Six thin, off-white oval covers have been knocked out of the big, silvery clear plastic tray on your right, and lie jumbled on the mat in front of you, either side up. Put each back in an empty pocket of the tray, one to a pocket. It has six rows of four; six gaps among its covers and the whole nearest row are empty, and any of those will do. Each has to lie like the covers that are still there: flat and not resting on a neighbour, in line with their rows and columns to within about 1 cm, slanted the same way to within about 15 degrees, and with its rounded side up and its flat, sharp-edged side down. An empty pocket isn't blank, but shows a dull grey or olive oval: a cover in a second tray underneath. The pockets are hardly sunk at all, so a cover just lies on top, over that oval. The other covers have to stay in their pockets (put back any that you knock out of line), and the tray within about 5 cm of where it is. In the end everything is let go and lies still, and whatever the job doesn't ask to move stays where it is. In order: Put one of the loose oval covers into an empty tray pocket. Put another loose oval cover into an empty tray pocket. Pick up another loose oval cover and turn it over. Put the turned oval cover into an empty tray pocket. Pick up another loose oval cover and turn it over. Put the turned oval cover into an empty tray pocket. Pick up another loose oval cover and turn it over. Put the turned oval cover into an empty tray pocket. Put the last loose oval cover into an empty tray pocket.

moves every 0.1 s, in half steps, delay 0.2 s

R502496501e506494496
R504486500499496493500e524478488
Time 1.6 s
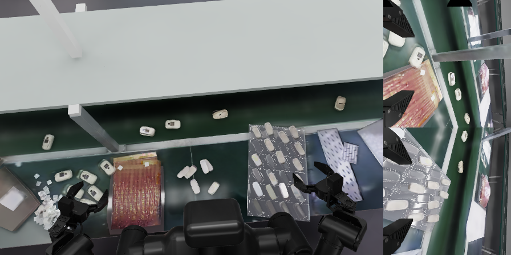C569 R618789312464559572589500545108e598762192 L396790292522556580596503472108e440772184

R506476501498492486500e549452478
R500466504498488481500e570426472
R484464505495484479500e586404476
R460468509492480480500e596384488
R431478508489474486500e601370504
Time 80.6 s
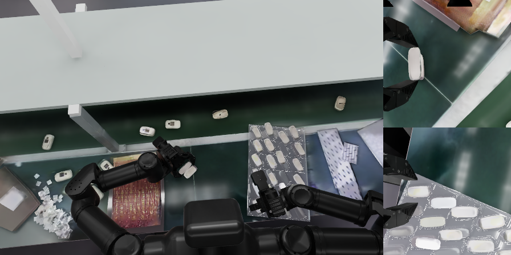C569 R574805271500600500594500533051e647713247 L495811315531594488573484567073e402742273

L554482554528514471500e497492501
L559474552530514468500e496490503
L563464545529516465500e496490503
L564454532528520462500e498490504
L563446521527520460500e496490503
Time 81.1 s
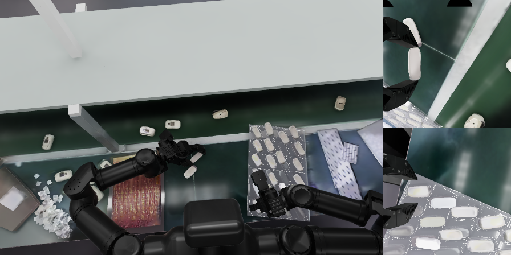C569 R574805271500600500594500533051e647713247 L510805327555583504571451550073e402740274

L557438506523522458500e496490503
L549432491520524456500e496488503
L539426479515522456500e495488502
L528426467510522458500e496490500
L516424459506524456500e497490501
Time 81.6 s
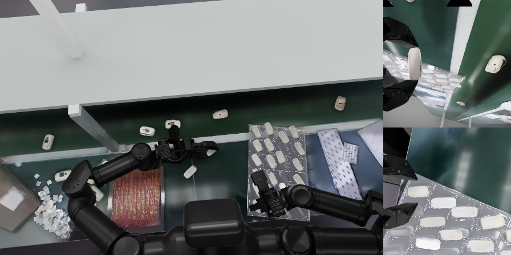C569 R574805271500600500594500533051e647713247 L526786326585553504550417523073e401738274

L503426454503522459500e496490503
L491430455499520462500e496488500
L485430454497520465500e497490501
L479438458496518469500e497492501
L474444462494516472500e497492501
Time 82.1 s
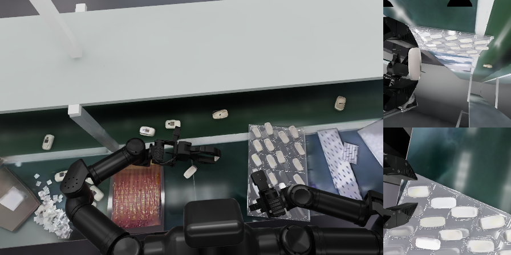C569 R574805271500600500594500533051e647713247 L527765313598516485518403514073e400735274

L472454470491512478500e497494501
L475462479493510483500e498494499
L481474484496506487500e498496499
L488486492497504492500e498498499
L496498496e500500500
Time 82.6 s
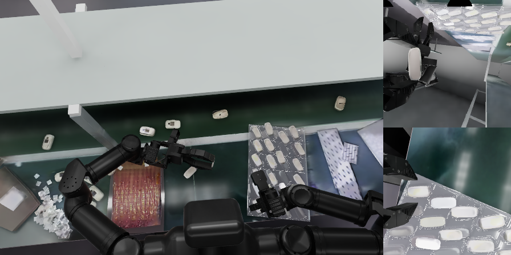C569 R574805271500600500594500533051e647713247 L521752306597495474500402519073e400734275

hold
hold
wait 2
R499500502501502503500e500500496
R492504512504504506500e500500496
R484508523506508510500e499500497
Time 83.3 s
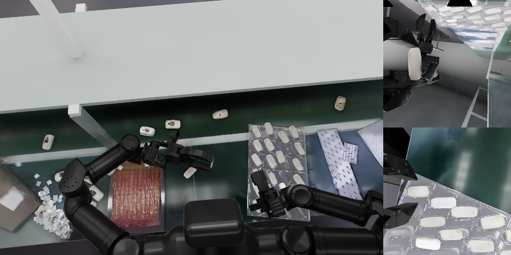C569 R573805271499600500594500533051e647713246 L521752305596494473499402520073e400734275

R473512536509512513500e501502498
R466512550513512518500e500502496
R459510564517512524500e501502494
R454504578521514529500e500500491
R452496590527512531500e501500489
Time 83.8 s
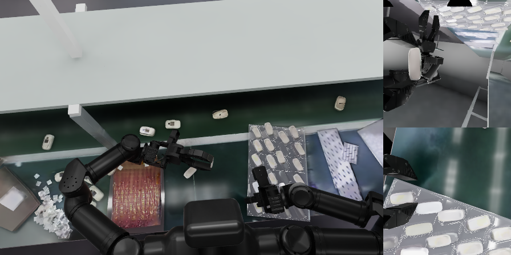C569 R565808282485598512596512525051e647713245 L521752305596494473499402520073e400734275

R451484594529508532500e500500491
R449472597532506534500e500500491
R448456599538500537500e501500489
R449440593539494538500e500500487
R453426581540490536500e500500487
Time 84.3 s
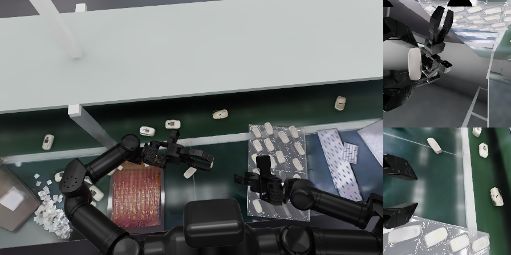C569 R549799311453577543588537530051e647714243 L521752305596494473499402520073e400734275

R452414565543484535500e500500487
R453408546545478531500e501500489
R455408522542474528500e501500489
R458408499541470525500e501500489
R462412481540468522500e501500489
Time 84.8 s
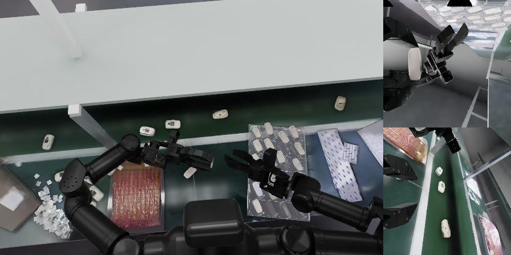C569 R536777324427542554569543559051e647714241 L521752305596494473499402520073e400734275

R467424463536468518500e501500489
R472438453533468514500e500500491
R478450446529470510500e500500491
R484462447523474507500e500500491
R488470452520478505500e499500493
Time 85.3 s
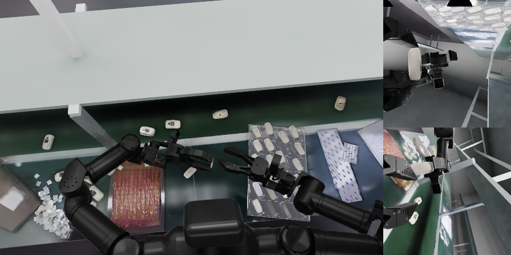C569 R526756313407511536537526589051e647714239 L521752305596494473499402520073e400734275

R494484463514482503500e500500496
R498494477508490502500e499500497
R500498491e499500497
R500500496
hold
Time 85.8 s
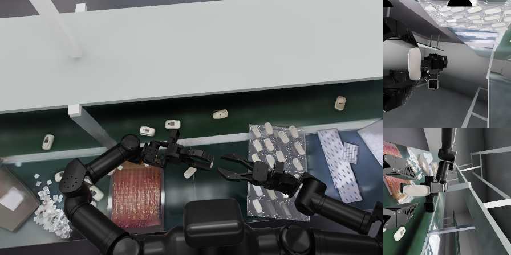C569 R525752306404506527528518594051e647714238 L521752305596494473499402520073e400734275

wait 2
R496502498500500500496 L503500499
R491500500 L508500497
R488500501497500501500 L511500496
R487500500 L511498496
R492500498 L507500499
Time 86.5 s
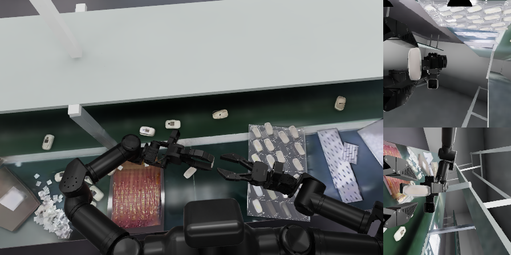C569 R524752306404506527528519594048e647714239 L522752305596494473499402520073e400734275

R492498498 L506500496
R491500500 L508500497
R491500500 L509500496
R491500500 L508500497
R491500500497500501500 L508500497
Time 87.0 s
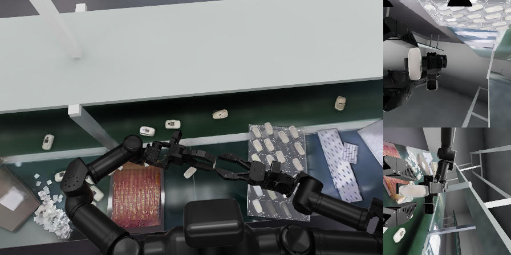C569 R522752307404506527528519594048e647714242 L524752305596494473499402519073e400734275

R494500499 L505500498
R496500498500498500469 L504500497
R498500499500500500469
R498500499500500500477
R498500499500500500491
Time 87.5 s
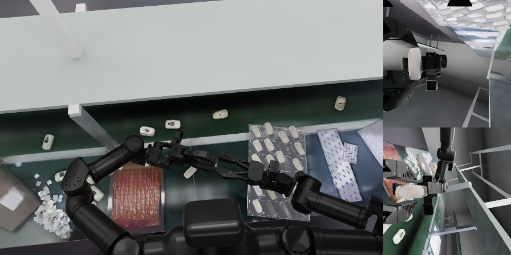C569 R521752307404506527528520594027e647715243 L525752304596494473499402519073e401734276

R498500499500500500491
R498500499500500500491
L501500498500500500514
L501500498500500500507
hold
hold
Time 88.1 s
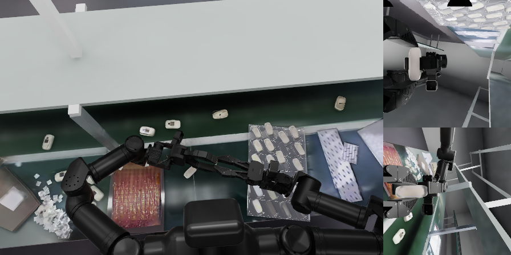C569 R521752307404506527528520594027e647715243 L525752304596494473499402520081e401735276

hold
hold
R503500499 L496500503500500500515
R507500499 L492500503500500500515
R510500498 L491500504500500500511
R510500498 L491500504
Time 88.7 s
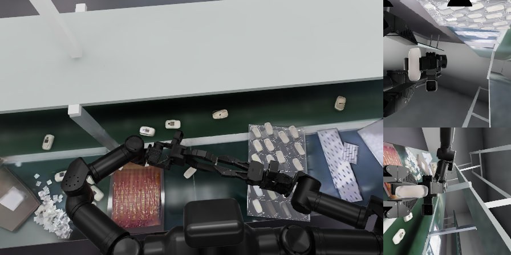C569 R521752306404506527528520594027e647715243 L524752304596494473499402520090e401734276

R509500500 L492498503
R506498501 L495498502
hold
hold
hold
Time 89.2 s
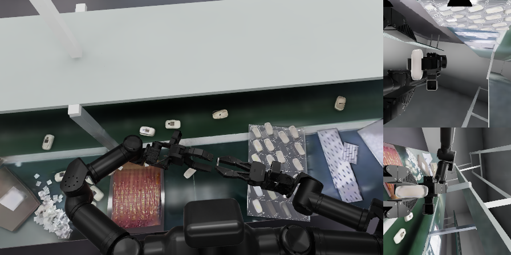C569 R522752306404506527528520594027e647714241 L523752305596494473499402520094e400734275

hold
R504504506498502499490e501500498
R510518521491510496490e500498496
R521536542483520489490e501498494
R533554555476528486490e500496491
R547572557471534481490e501496489
R562590551465536476490e501496485
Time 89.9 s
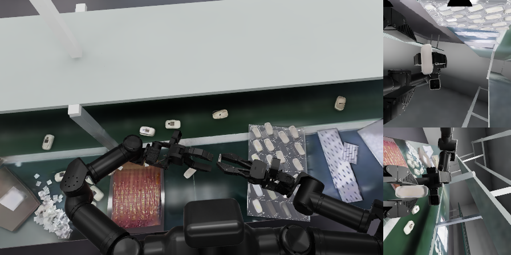C569 R528762316411519541545530584027e647714239 L523752305596494473499402520094e400734275

R575604538461538471490e500494482
R587610519458540468490e500494482
R595614489454536463490e500492482
R597610459453532461490e499492479
R598596433454526459490e499492479
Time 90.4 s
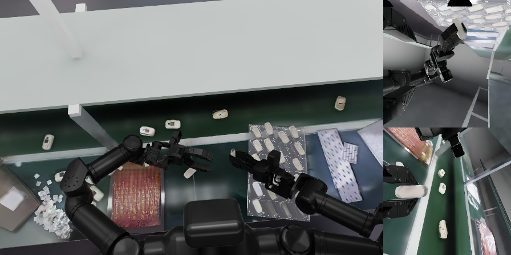C569 R548789320437558552577539551027e647712235 L523752305596494473499402520094e400734275

R595580409454518459490e499492479
R590560395458512459490e499492479
R583540387460506460490e497492479
R575522386462500463490e498492481
R569504398469494469490e498492481
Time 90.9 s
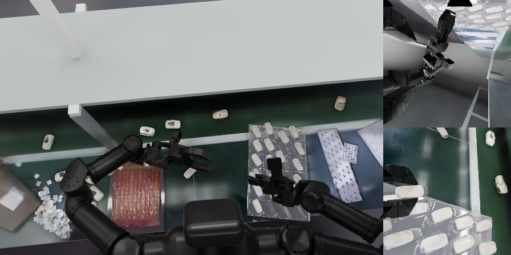C569 R575810292477595523596517523027e646710230 L523752305596494473499402520094e400734275

R561494410474490471490e496492480
R551486425480490477490e497494483
R538484443484490483490e498494486
R529486461488492487490e498496490
R517492479495496493490e499498493
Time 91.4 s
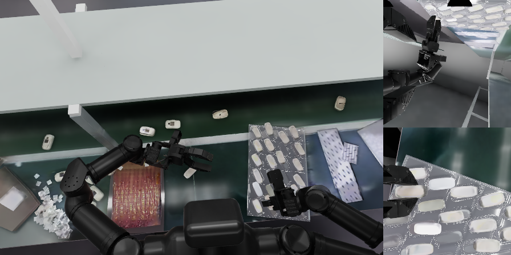C569 R588808270498600501596502529027e646709227 L523752305596494473499402520094e400734275

R507496495e498498495
hold
hold
hold
hold
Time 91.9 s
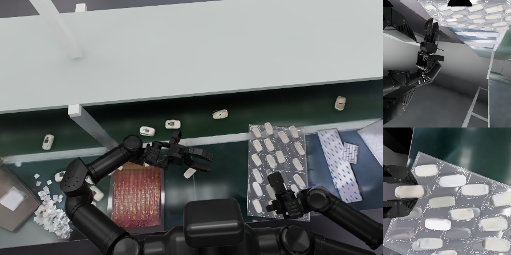C569 R589807269500600500595500530027e646709226 L523752305596494473499402520094e400734275

R502510501
R504520502
R503526499
R501526498
R499526497
R499528497
R499520497
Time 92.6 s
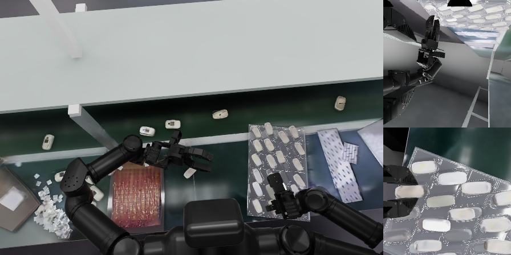C569 R590813269500600500595500530027e646709228 L523752305596494473499402520094e400734275

R499512497
R500506500500500500514
R500504500500500500510
R498502499500500500507
hold
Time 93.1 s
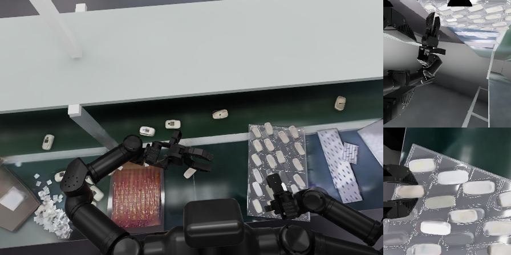C569 R590815269500600500596500530035e646710229 L523752305596494473499402520094e400734275

hold
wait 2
R500490500
R500480500
R501472503500500500525
R502470505502500501525
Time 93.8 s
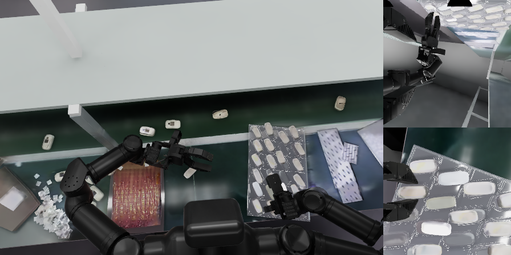C569 R590814268500600499595500530035e646710229 L523752305596494473499402520094e400734275

R502470505503500499519
R502468505503500499507
R500468504
R502470505
R502470505
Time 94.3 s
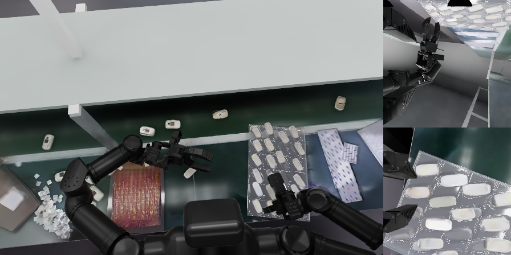C569 R590806268500600500595500530059e646709225 L523752305596494473499402520094e400734275

R502470505e496506485
R502470505e498508486
R499470506
R502482505
R502494505
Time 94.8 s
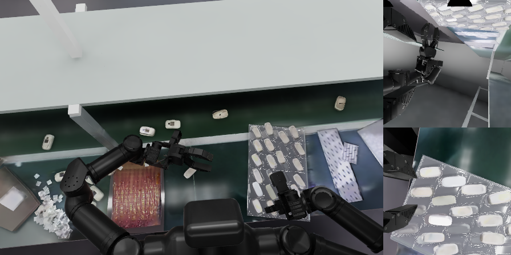C569 R590799268500600500595500530059e645708222 L523752305596494473499402520094e400734275

hold
hold
L487462491500502491500e488490492
L450364461499508470500e469470473
L404266423499518448500e448448452
L370232393499524439500e444440438
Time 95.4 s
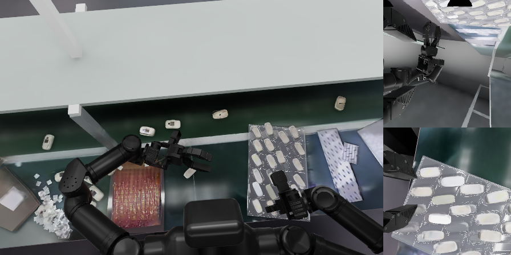C569 R590798269500600500595500530059e645708222 L518740301594484471490403521094e397731272

L370270384500526446500e452446436
L410356412503520468500e470466453
L464444460502508487500e488486480
L494490490
hold
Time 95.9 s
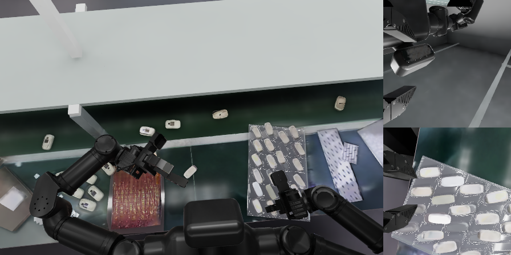C569 R590798269500600500595500530059e645708222 L493692280576451457458413526094e388721261

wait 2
R499500502e501500503
R496504509501496503500e502500510
R490508520503492504500e504502522
R487512530504486504500e507504535
R479516537506480505500e507506544
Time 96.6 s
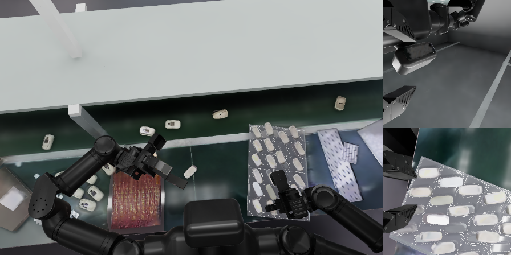C569 R589799271499600501595501533059e646709225 L493693280576450457458413527094e387721260

R473520545508476506500e508508555
R465522552509472509500e506508564
R459522555509470509500e503508573
R453522557509466509500e499510582
R444524557508460511500e494510589
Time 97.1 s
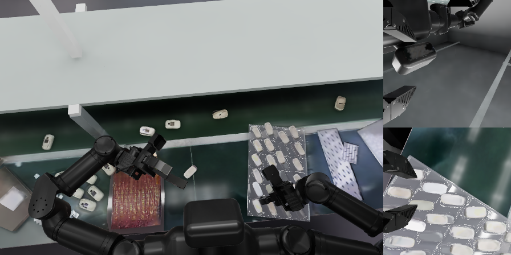C569 R582804283491599508585503553059e646710239 L493693280576450457458413527094e387721260

R438524556506456510500e488512595
R432522555507454508500e481512600
R427520553505450507500e473512603
R421520546504448506500e464512603
R419518545504448504500e456512601
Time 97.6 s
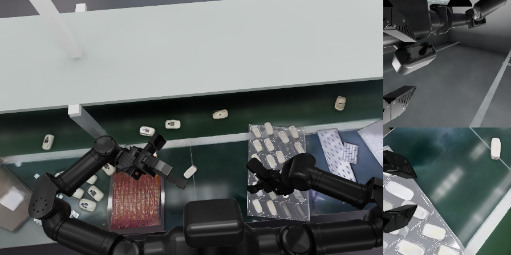C569 R563810300477597508553505585059e642713264 L493693280576450457458413527094e387721260

R416516538504446504500e448510599
R414514533504446502500e440510597
R415512527503446499500e430510595
R412508523502446496500e424510589
R414504520504448493500e418510584
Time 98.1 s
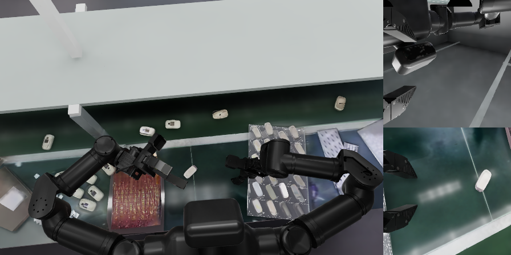C569 R542813309474597499507503600059e628716288 L493693280576450457458413527094e387721260

R414502515504448493500e413508575
R416500507504450493500e411508565
R421496505504454491500e409506557
R422492503505458489500e408506550
R426490501506462487500e408504541
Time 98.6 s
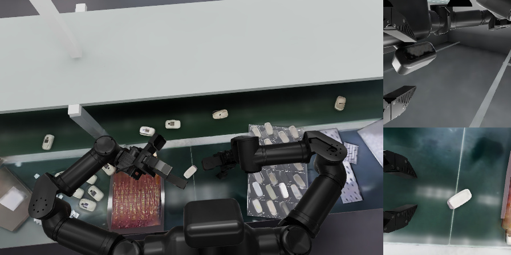C569 R522813313483598493463501593059e607717304 L493693280576450457458413527094e387721260

R428488497508464488500e411504534
R434486494507468490500e419502527
R440484490506472492500e426502519
R446484491506474492500e432500515
R451486491506478492500e436500511
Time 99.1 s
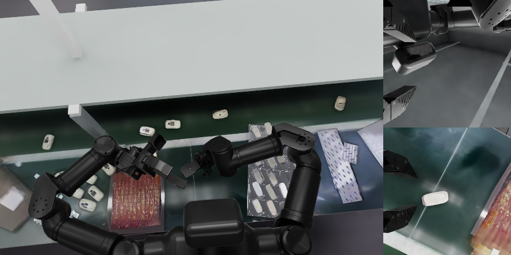C569 R505809312494600496438500579059e587718312 L493693280576450457458413527094e387721260

R460488491506484492500e445502506
R469490491505488494500e458502504
R476492490502490496500e472500502
R486496493501494498500e484500501
R495500497e493500501
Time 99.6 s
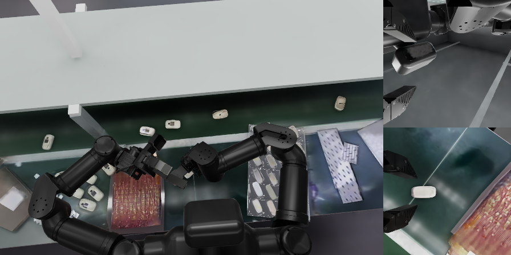C569 R497806311500600500429500571059e576718314 L493693280576450457458413527094e387721260

hold
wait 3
R498512499
R498522499
R502530496
R502532496
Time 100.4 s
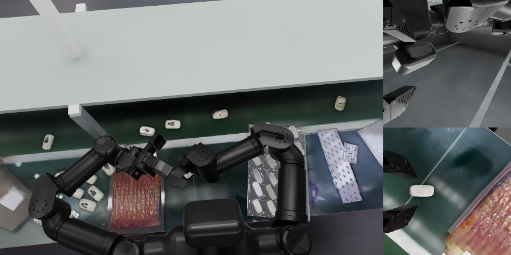C569 R496808311500600501429500570059e575719314 L493693280576450457458413527094e387721260

R500532496
R500532496
R502530496498502499500
R502530496
R499530497
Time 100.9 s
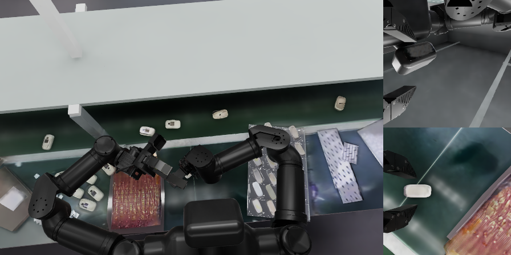C569 R497815311500600500429500571059e574723313 L493693280576450457458413527094e387721260

R500532496
R502524496
R502516496
R498508499
R498506499e504514497
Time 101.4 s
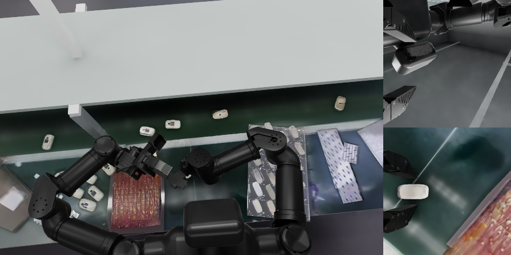C569 R497821310500600500429500571059e574727313 L493693280576450457458413527094e387721260

R499504497500500500463e504514497
R501502494499500502463
R503502499500500500472
R507508499498502499488
R507508499499502497492
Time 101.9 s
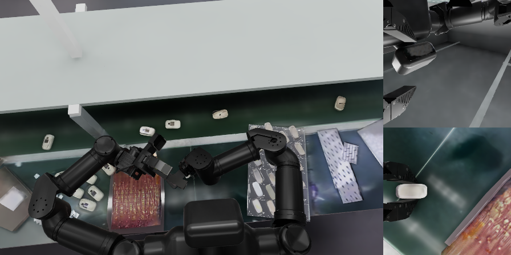C569 R496820310499600500429499570032e574728312 L493693280576450457458413527094e387721260

R507508499501502498492
R507508499501502498492
R505500498
R506492496
R506482496
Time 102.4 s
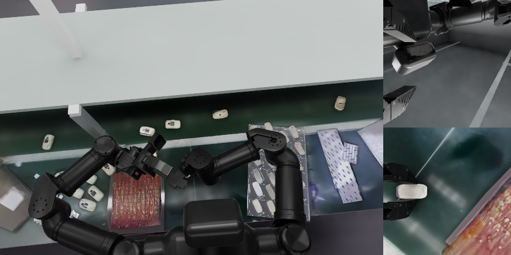C569 R496820310500600501430499571032e574727312 L493693280576450457458413527094e387721260

R501474498
R498468504
R497468501
R499468502
R497468501
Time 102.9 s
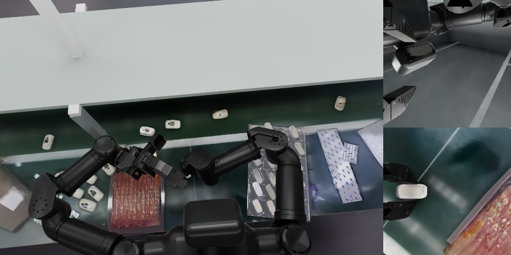C569 R497814310501600500430500571032e574724313 L493693280576450457458413527094e387721260

R498468504
R499468502
R499468502
R497468501
R497468501
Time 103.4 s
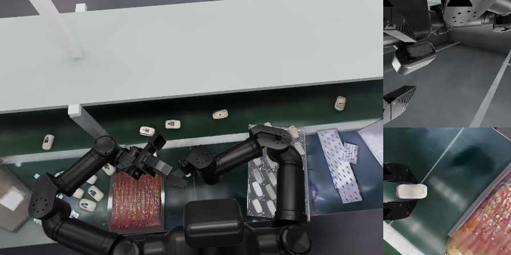C569 R497807310501600500430500571032e574721314 L493693280576450457458413527094e387721260

R499468502
R499478502
R499490502
hold
hold
